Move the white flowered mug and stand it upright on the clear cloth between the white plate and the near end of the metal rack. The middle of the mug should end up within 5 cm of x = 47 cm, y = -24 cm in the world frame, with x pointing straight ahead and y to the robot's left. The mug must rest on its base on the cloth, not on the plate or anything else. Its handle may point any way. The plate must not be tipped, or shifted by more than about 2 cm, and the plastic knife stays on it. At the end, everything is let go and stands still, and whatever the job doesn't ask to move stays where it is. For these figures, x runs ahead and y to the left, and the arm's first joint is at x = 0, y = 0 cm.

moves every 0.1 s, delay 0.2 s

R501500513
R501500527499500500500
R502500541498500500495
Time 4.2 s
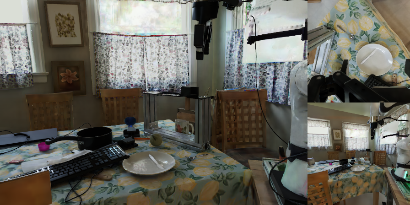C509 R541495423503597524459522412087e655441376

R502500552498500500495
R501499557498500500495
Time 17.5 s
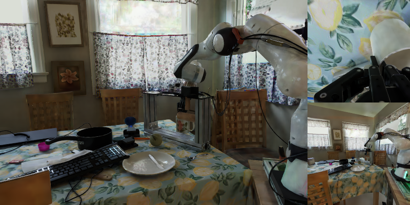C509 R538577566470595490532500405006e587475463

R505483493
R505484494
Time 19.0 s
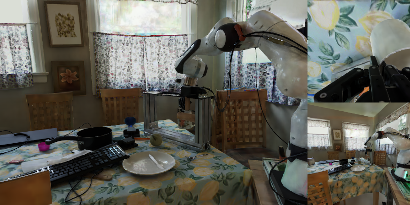C509 R540572564472595489531498405006e588471461

R500501502
hold
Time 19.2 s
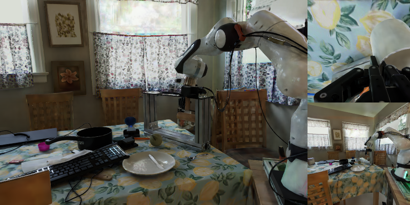C509 R540572564471595489531499405006e588471461

hold
hold
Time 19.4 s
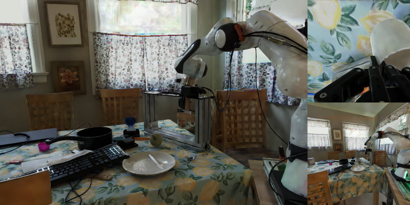C509 R540572564471595489531499405006e588471461

R500487504
R500473508500501500493
R500452513500509500493
R501435516500518500493
R503425515498524500493
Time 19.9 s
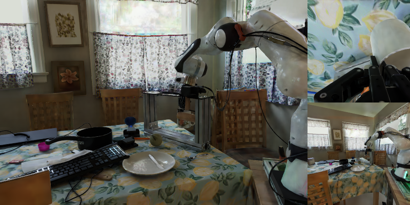C509 R539568567471595492529501404006e589470461

R505421513498526500493
R506422509497527499493
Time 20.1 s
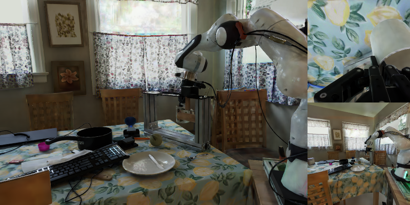C509 R539558570469595496518502402006e590467459

R506424507497527499493
R504426501497528499493
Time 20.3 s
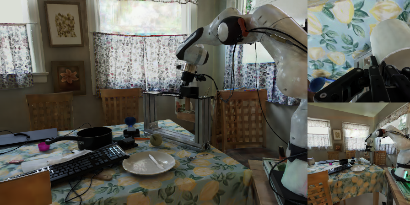C509 R540545573468595501505502400006e591464457

R503427498497528499493
R499429488497528499493
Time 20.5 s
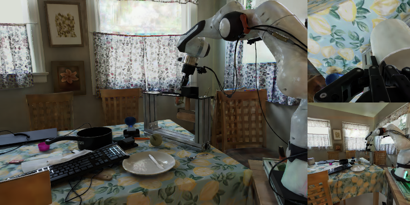C509 R541534574468595505491502400006e591460455

R496430479497528499493
R487438465497528499493
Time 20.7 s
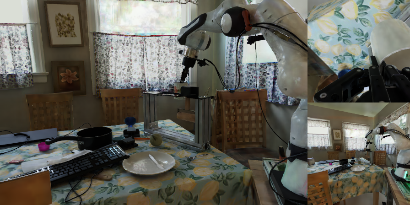C509 R541523574469595509476502403006e592456452

R481448452496528499493
R477465446496525499493
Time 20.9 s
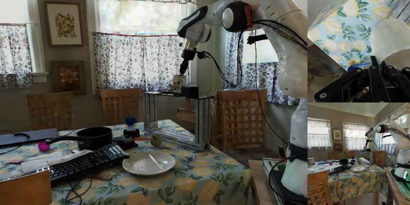C509 R540513572471595514463502407006e592452447

R475478446498523499493
R477488451499521500493
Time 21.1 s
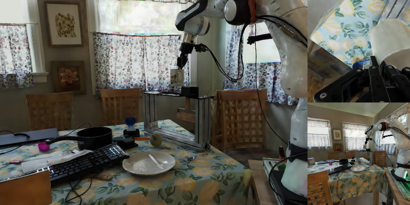C509 R536505565473595516451501413006e591447441

R479496453499521500493
R480500454500521501493
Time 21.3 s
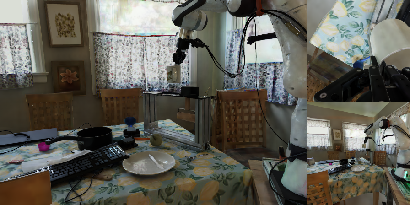C509 R531502558475595518442500418006e591443435

R480501455500520501493
R481503455500520501493
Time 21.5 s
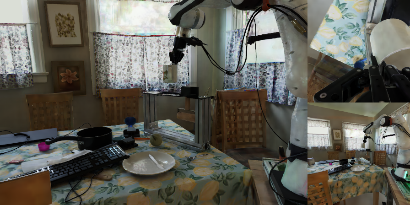C509 R527502552478595520434500424006e592440430

R482505454500520501493
R483506455501520501493
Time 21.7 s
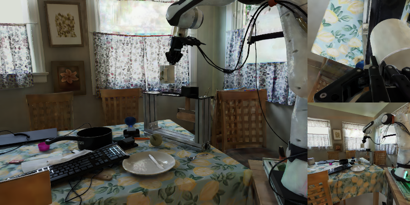C509 R523503546480595522428500431006e593437425

R485510456501520501493
R486513456501520501493
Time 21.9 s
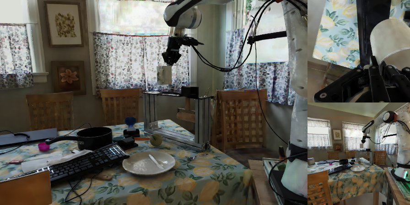C509 R520504539482595524421500438006e594435421

R488515456501520501493
R491519457501520501493
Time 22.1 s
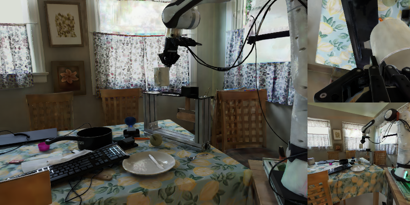C509 R517506533485595526416501446006e596434418

R494521458501520502493
R497523460501520502493
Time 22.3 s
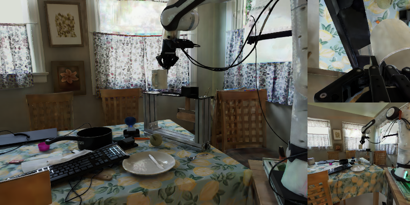C509 R515510526488595527411501455006e597433415

R501525463501520502493
R504527464501520502493
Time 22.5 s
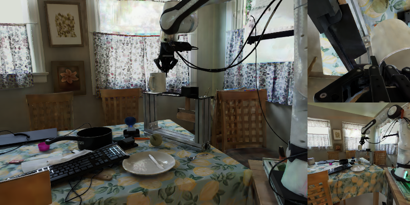C509 R513514520490595528407501463006e598432413

R506528466501520502493
R509530468501520502493
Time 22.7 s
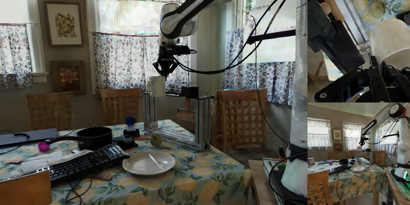C509 R513519514493595529404501472006e600431411

R511531470501520501493
R513531472501520501493
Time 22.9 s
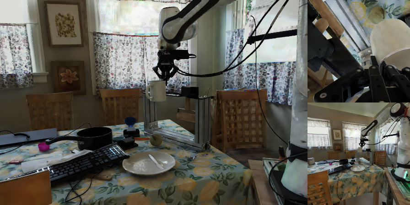C509 R514526508497595530401501484006e601431409

R514531475501520502493
R515532477501520502493
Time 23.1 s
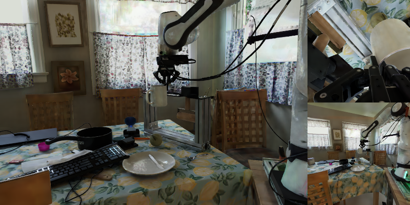C509 R516530504499595530400502491006e601430409

R516532479501520502493
R518532481501520502493
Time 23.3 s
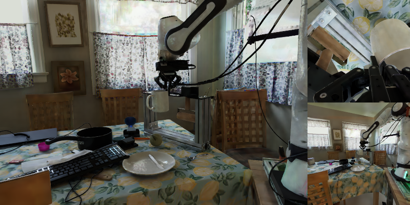C509 R518536500502595530400502501006e601430408

R518533482502520502493
R518533484502520501493
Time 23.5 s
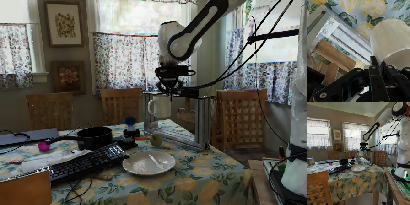C509 R520542496505595530401502510006e601430408

R517535485502518501493
R516536488501517501493
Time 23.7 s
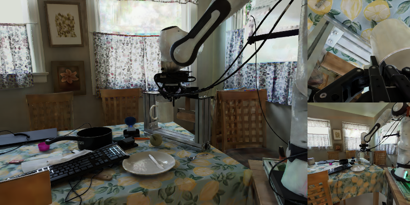C509 R523548493507595530402501520006e601430408

R515538490501516501493
R514541494501511501493
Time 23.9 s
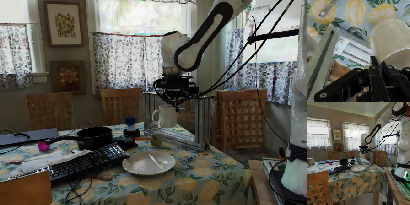C509 R526553490510595529404501528006e601430408

R513543497501507501493
R513544499501504501493
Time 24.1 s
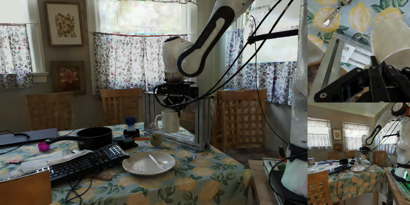C509 R529559487511595528406501533006e600431409

R511543503501503500493
R509538507501503500493
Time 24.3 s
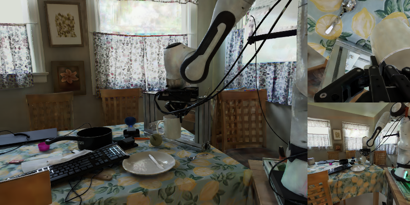C509 R531566484511595528406501535006e597431410

R505533510502503500493
R503527512502503500493
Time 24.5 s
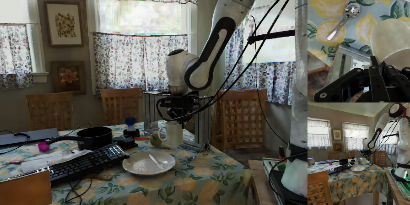C509 R533573483511595528406501535006e595433412

R501517513502502500493
R500514514
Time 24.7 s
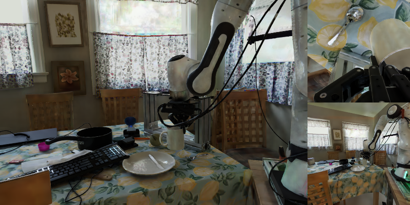C509 R533577482512595528406501535006e592434414

R499511514
R499510515502502501493
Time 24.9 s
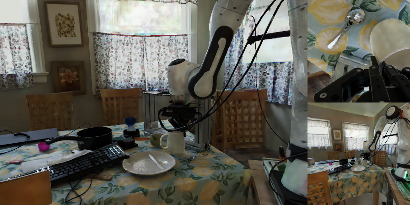C509 R533580482512595528406501535006e590435415

R499510515502502500493
R500510515502503500493
